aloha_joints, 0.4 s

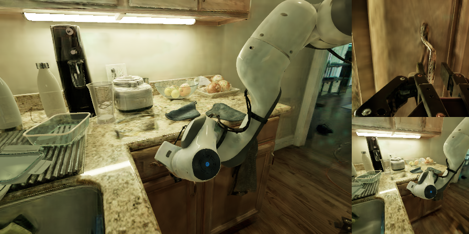R joints 32 54 13 -95 -107 129 48, 620 406 -119, 82 -16 -55, -54 9 -84, 28. Camera 104 699 314, 78 -51 -36, -56 -83 -3
[0.551, 0.939, 0.232, -1.653, -1.874, 2.256, 0.835, 0.32]

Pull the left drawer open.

[0.535, 0.950, 0.235, -1.635, -1.879, 2.297, 0.824, 0.00]
